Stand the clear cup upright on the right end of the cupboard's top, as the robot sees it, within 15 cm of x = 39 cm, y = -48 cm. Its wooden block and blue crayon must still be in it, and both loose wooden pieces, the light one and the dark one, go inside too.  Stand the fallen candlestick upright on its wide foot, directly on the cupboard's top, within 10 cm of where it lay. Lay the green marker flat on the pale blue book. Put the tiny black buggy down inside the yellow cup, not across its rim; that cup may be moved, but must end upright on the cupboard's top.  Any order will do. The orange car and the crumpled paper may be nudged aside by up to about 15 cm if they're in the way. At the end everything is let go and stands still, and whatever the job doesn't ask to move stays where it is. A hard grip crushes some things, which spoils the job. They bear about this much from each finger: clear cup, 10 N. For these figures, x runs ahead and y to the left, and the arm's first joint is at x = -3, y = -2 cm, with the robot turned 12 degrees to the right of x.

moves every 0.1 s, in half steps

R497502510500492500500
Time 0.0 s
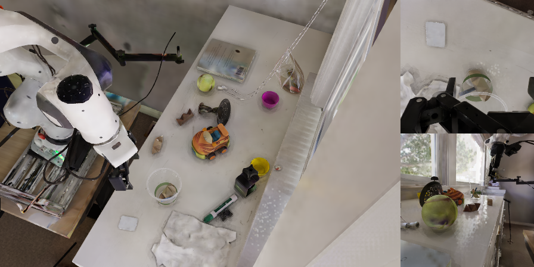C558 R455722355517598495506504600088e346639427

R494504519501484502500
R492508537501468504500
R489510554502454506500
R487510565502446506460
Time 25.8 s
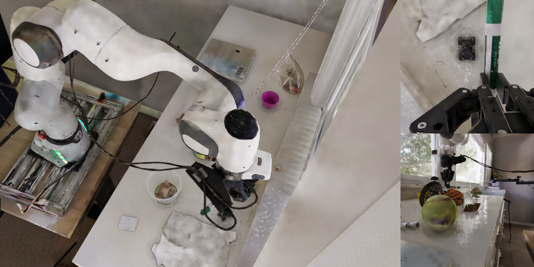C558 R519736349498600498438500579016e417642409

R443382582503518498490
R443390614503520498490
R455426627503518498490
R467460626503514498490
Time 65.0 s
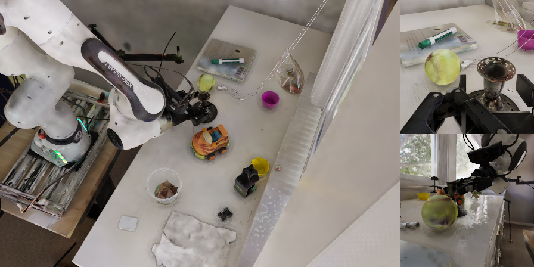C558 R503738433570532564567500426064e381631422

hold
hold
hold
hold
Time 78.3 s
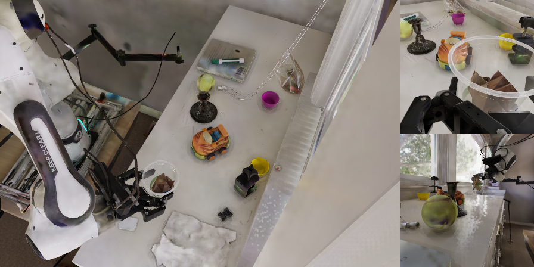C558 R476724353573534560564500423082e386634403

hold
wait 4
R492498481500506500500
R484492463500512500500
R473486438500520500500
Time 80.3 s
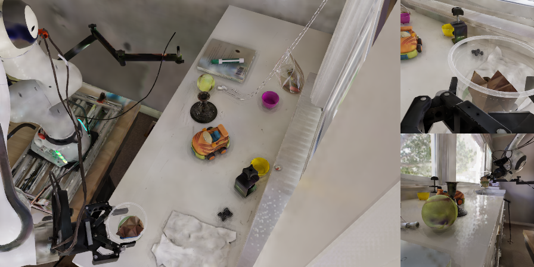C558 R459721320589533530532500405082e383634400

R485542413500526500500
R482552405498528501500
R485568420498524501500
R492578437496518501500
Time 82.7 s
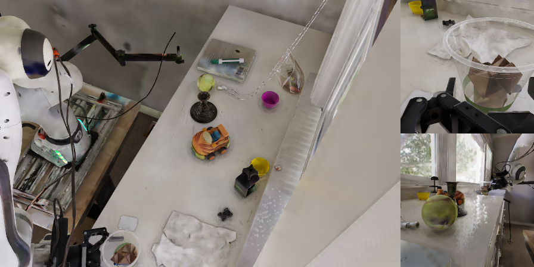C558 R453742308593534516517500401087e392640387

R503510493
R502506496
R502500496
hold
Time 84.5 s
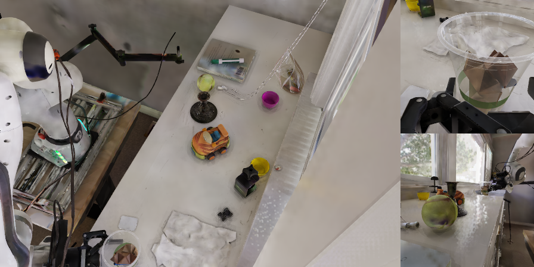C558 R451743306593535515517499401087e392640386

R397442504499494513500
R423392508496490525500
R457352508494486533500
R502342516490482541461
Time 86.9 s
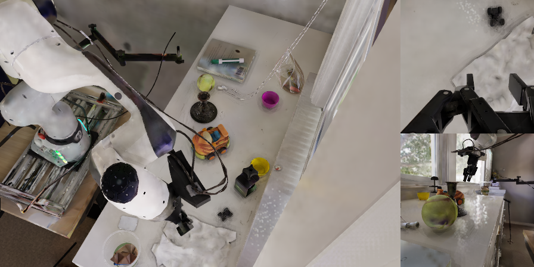C558 R490728331527595517553500415048e394634405

R568540506485492523500
R576542510483490524500
R566536507487492519500
R569538508487492519500
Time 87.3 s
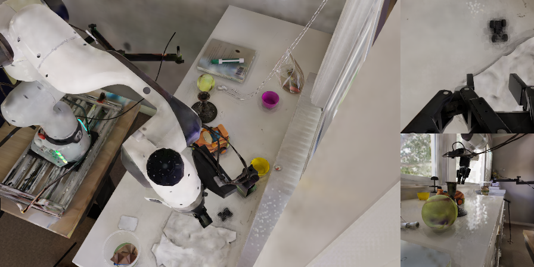C558 R500733335517598512557500418048e402637403

R566536503487492519500
R563534502485492518500
R558532503487494516500
R550528501489494515500
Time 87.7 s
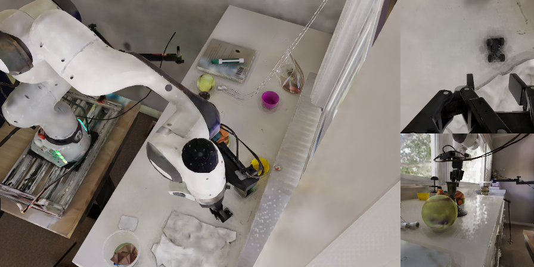C558 R509737338509599506560499420048e409639402

R540524498490496514500
R531518495492496513500
R524516496494496512500
R517512496495498511500
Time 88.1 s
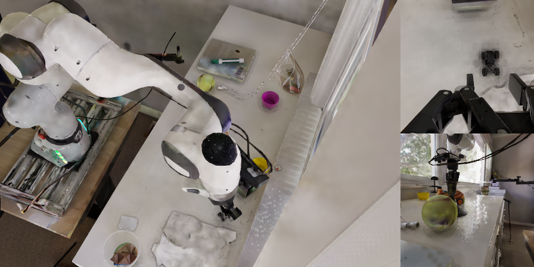C558 R514739339506600503561498421048e414642401

R515512497495498511500
R513510498495498511500
R514512500495496511500
R509510499497498510500
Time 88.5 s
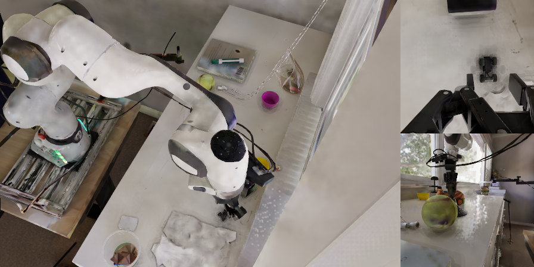C558 R517740340504600501562498422048e416643401

R505508497499498508500
R500506493499498508500
R497504492500500507500
R497504492500500507500
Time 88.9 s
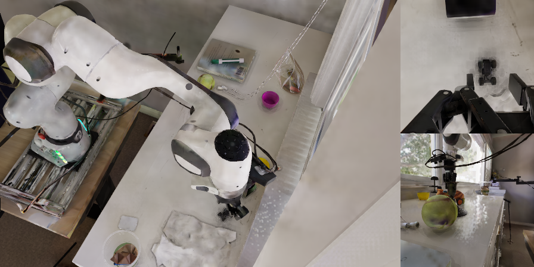C558 R517741340503600501562499422048e417643400

R495504493499500506500
R497504492
R498504494
R498502497
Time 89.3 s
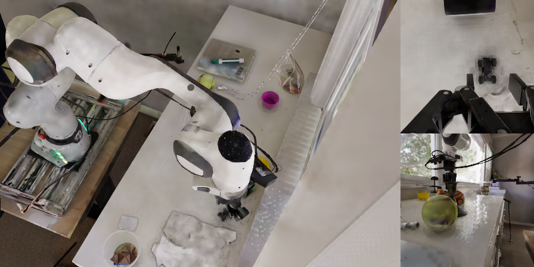C558 R517741339501600500562500422048e418644400

hold
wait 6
R500510500500498500500
R500522500
R500534500500496500500
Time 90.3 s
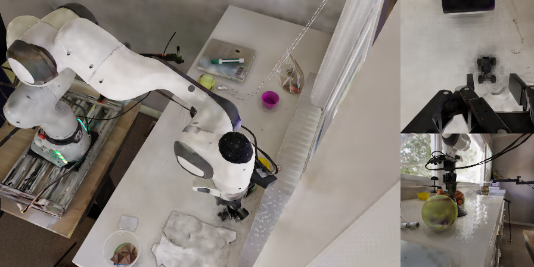C558 R517742339500600500562500422048e418645400

R501542502
R503544500
R504540499
R504534499498494497500
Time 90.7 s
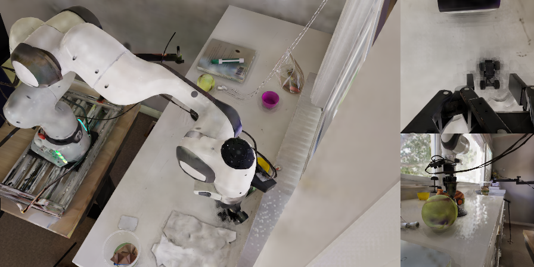C558 R517747339498600501562502422048e420646399

R503530500499494496500
R503526500499494496500
R501526502499494496500
R501524502499494496500
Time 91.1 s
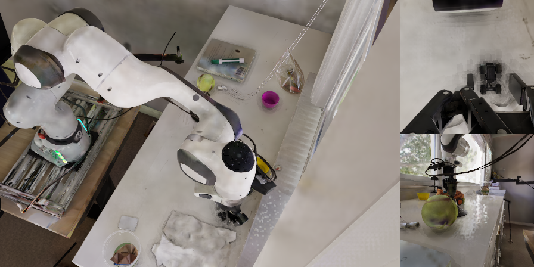C558 R517750339498600501562502422048e421647398

R502520503499494496500
R504516502498494494500
R504512502498494494500
R502510503498494494500
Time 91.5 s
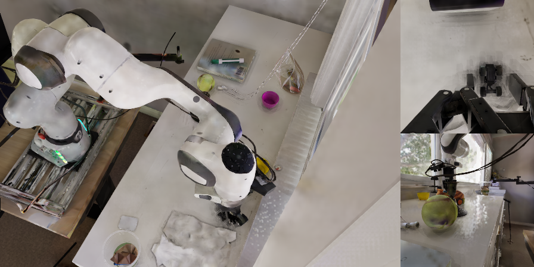C558 R517751339498600501562502422048e422647398

R502508503499494496500
R502508503499494496500
R501506504
R498504504
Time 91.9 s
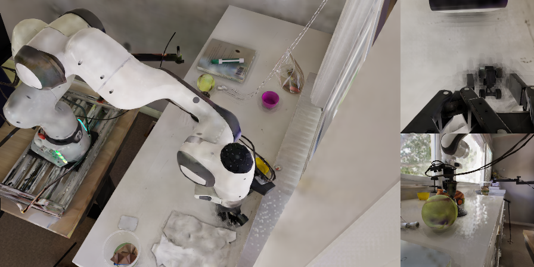C558 R517753339499600500564500423048e422647398

R498500504
R498496504
R498494504
R498494504
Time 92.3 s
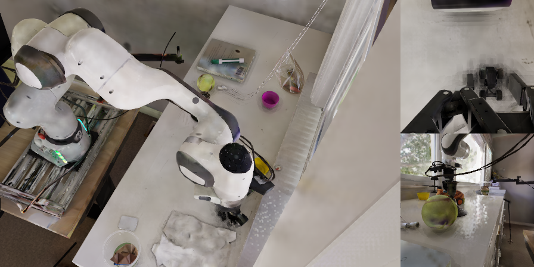C558 R517753339500600500564500424048e421647398

R498494504
R500498503
hold
hold
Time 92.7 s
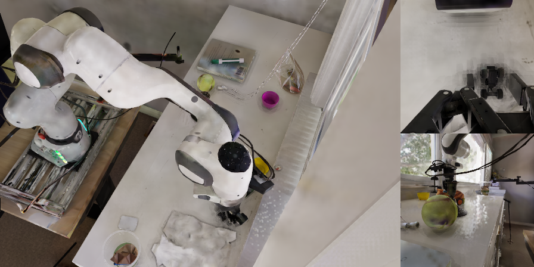C558 R517752339500600500564500423048e421646399

hold
hold
hold
R502500499500500500460
R502500499500500500460
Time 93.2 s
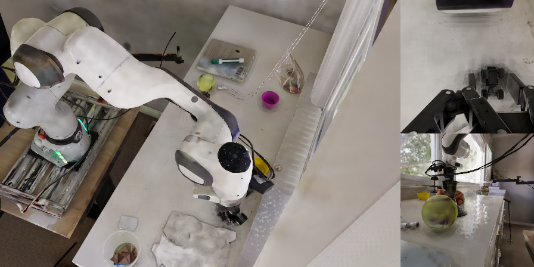C558 R517752339500600500564500423039e421646399

R502500499500500500460
R502500499500500500466
R502500499500500500474
R502500499500500500474
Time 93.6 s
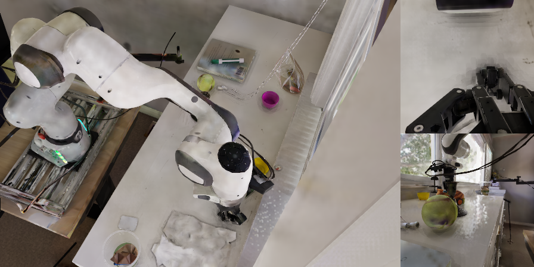C558 R517752339500600500564500423026e421646399

R502500499500500500474
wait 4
R502476499
R502452499
R500430500
R497416502
R495434503
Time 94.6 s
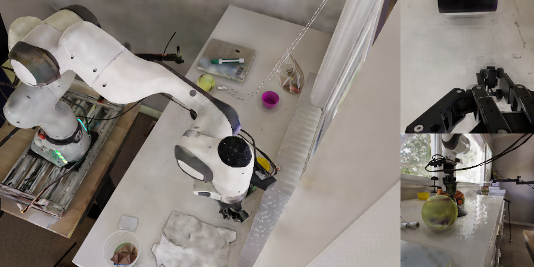C558 R518744339502600500564499423026e419645399

R495458503
R494482502
R494496502
R494498502
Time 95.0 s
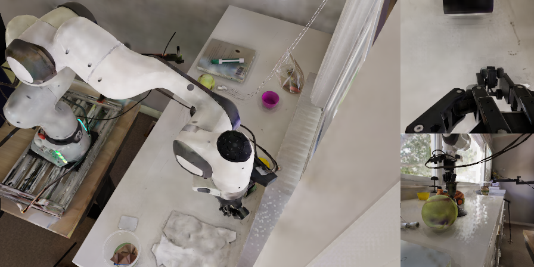C558 R518741339502600500564499423026e418644400

R496498501
hold
hold
hold
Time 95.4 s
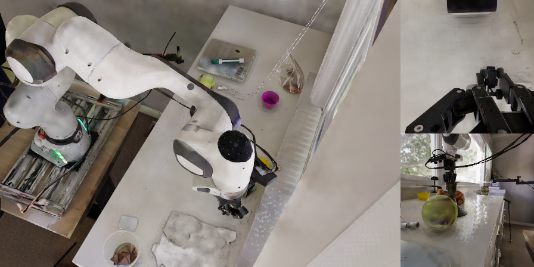C558 R517740339501600501564500423026e418644400

hold
hold
R500504497
R500504497
hold
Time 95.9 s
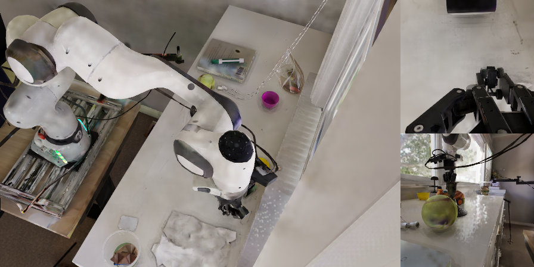C558 R517740339501600501564500423026e418644400

hold
hold
hold
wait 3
R496488505498494501490
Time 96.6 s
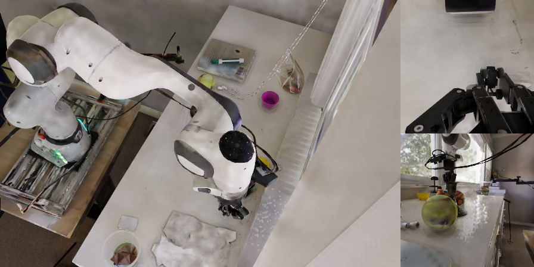C558 R517740339500600500564500424026e418644400

R492476510496486505490
R486450522493472507490
R479430532491460509490
R478416542490452510490
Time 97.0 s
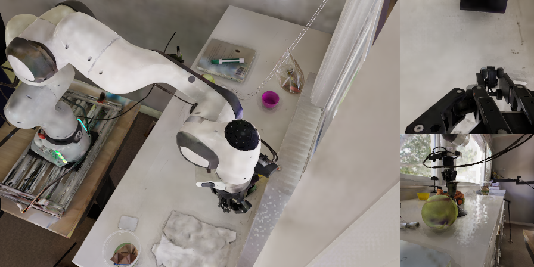C558 R516735341496600496574500433026e417643402

R476414549490448510490
R481422553489448508490
R485432555487446509490
R491444560486446508490
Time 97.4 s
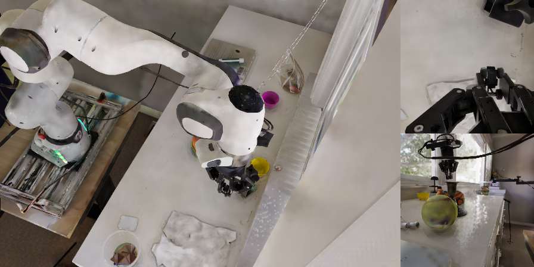C558 R516723347494599487589500454026e413640406

R496454564486446508490
R500466569485446506490
R502472572485444506490
R510482576486444505490
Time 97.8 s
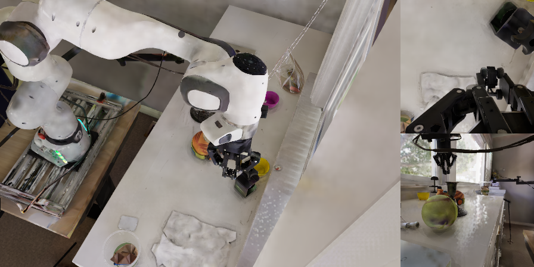C558 R519717355495597477598501479026e410638410

R518486578485444503490
R528494578484444499490
R535500581483444497490
R538506581484442494490
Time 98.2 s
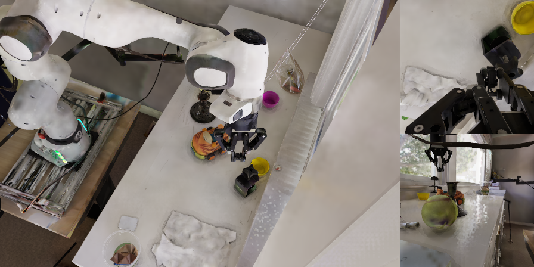C558 R525715366501595469600501506026e408637413

R540508582484442494490
R543522572484446494490
R548536564487448495490
R537540550489458495490
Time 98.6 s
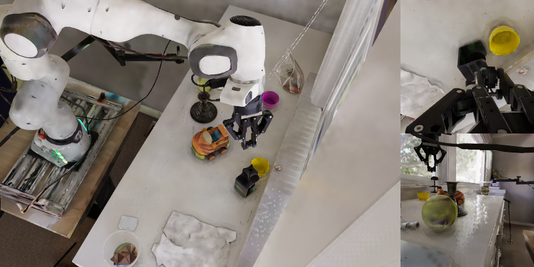C558 R533718377511592462595501531026e409637415

R536556526495470496490
R533564509498480497490
R533566499498486497490
R531562495499490498490
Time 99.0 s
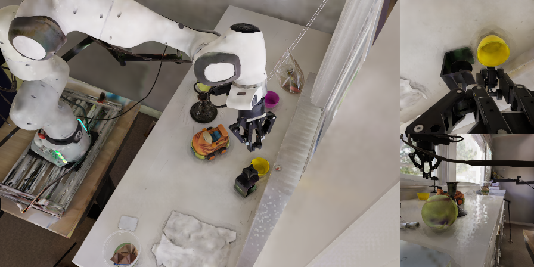C558 R538726378515591461592502539026e412639415

R525552494500492497490
R519532496500494497490
R517524496501496494490
R517518496501496494490
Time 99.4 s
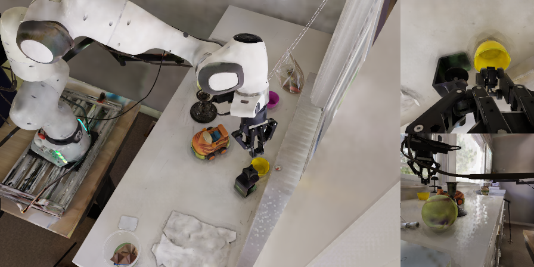C558 R540731377515591461591502541026e416640414

R517518496
R517520496
R517520496
R518520497
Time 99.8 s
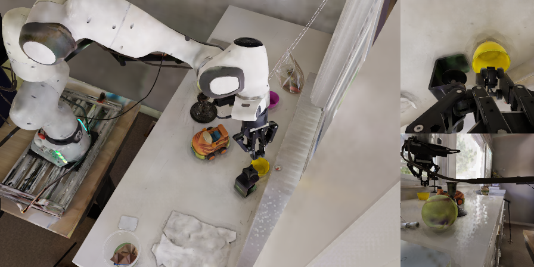C558 R541734377515591461591502541026e417641414

R518518497
R516514498
R513508498
R512504499
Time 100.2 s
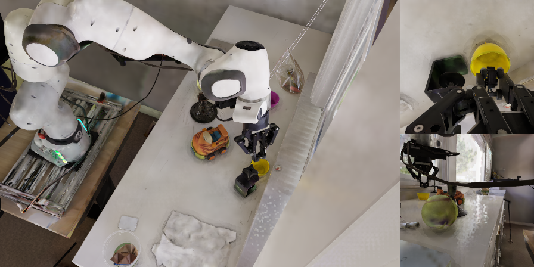C558 R542736376515591461591502541026e418642413

R510502500
R510500500
R508502501
R506502501
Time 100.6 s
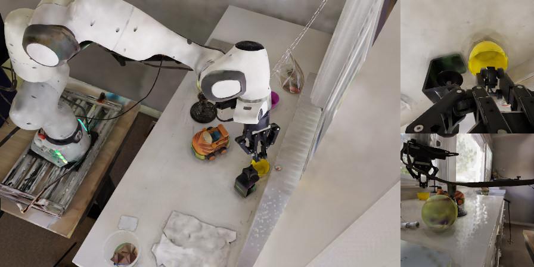C558 R543736376517591462591501542026e418642413

R504504502
R501504504
R499502506
R498500504
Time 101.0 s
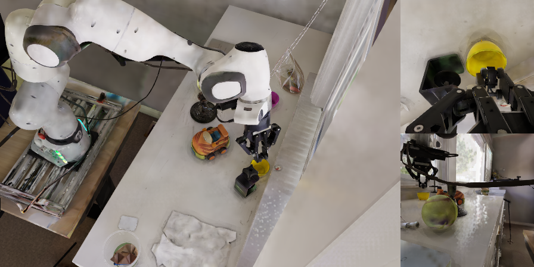C558 R544736376518591462591500542026e419642413

R497500502
R496500501
R496500501
R496500501
R496500501
R496500501
R496510498
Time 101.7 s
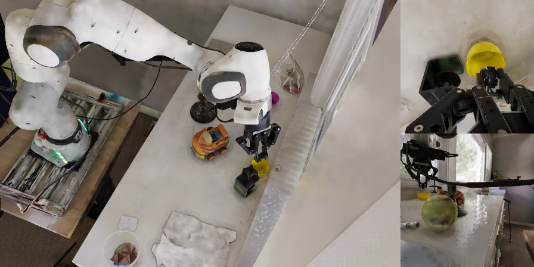C558 R544736376517591462591500542026e419642413

R498518497
R498524494
R501522494
R503520493
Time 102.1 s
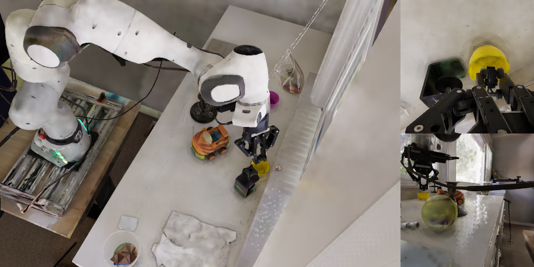C558 R543739376517591462591500542026e419642413

R505520494
R507520493
R508520490
R508516490
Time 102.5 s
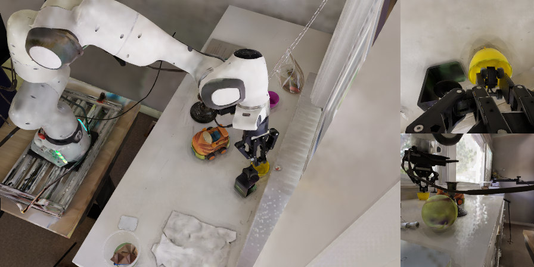C558 R543741375517591462591500542026e420643412

R506512491
R505506494
R507502495
R505502497
R505500497
R505502497
R505502497
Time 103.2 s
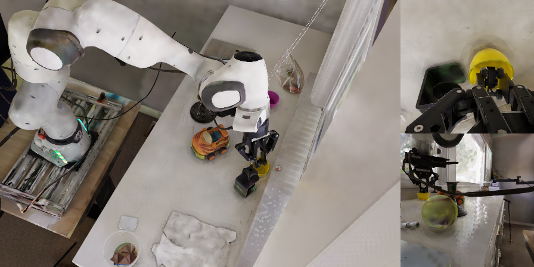C558 R543742374517591462591500542026e421643412

R503500498
hold
R504498502
R504498502
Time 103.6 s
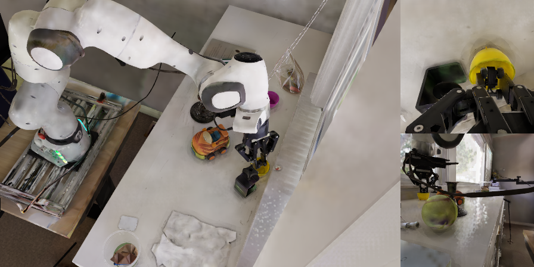C558 R544743374518591462591500542026e421643412

R504498502
hold
hold
hold
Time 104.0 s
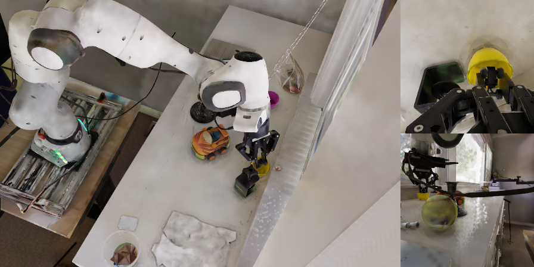C558 R544742374518591462591500542026e421643412

hold
hold
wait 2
R497500500500500503514
R497500500500500503514
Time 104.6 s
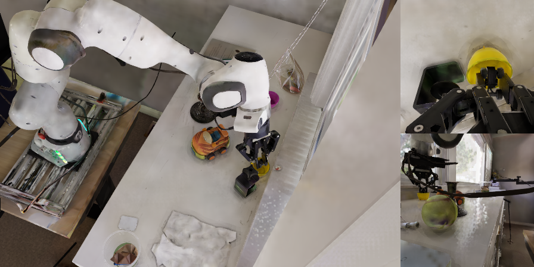C558 R544743374518591462591500542029e421644412

R497500500500500503514
R497500500500500503507
hold
hold
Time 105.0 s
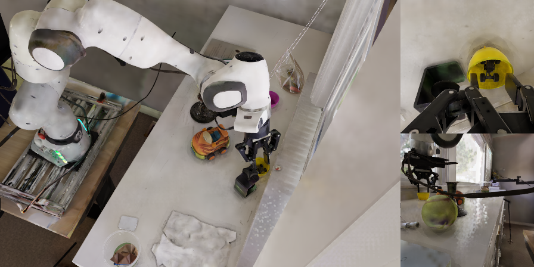C558 R544743374517591462591500542040e421644412

hold
hold
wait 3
R496480508
R493460517
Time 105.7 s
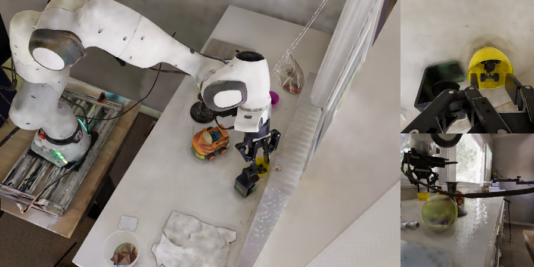C558 R544742374517591461591501541040e421643412

R482416523500500500540
R469380529502500499540
R462376526502500499540
R459390522504498499535
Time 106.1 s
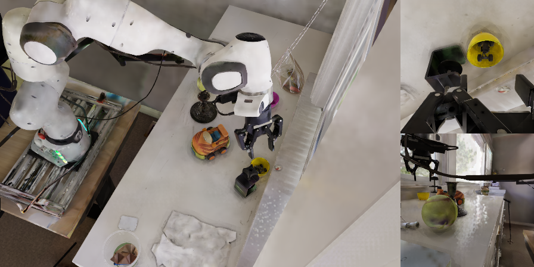C558 R543727377517590460591501541067e416641414

R467432516504498499525
R476470512506498501516
R482496510506498501506
R485508510
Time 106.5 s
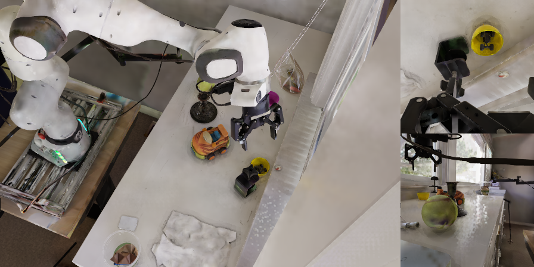C558 R541720377517590460591501541087e412639415

R487508509
R487508509
R489506508
R491502504
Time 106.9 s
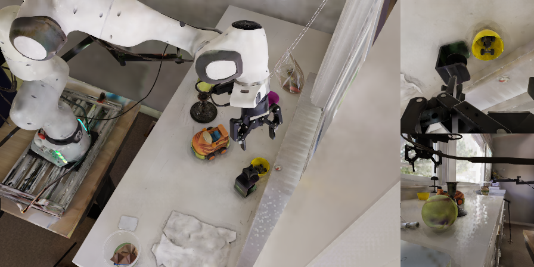C558 R540722378516591462591501541087e412638415

R492498503
R496494501
R497496500
hold
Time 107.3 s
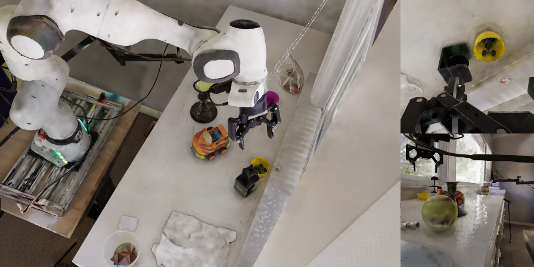C558 R539721379517591462591501542087e411638415

hold
R504502499
R504502499
R504500499
